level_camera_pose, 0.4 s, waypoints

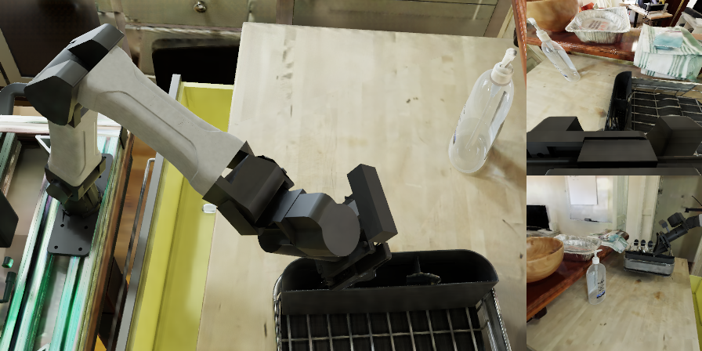R 136 824 392, 79 59 17, 20 2 -98, 44. Camera 1001, 0 84 54, 100 0 0
R534706348579559517520502402044

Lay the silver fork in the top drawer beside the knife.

R537709349579559518521501402045
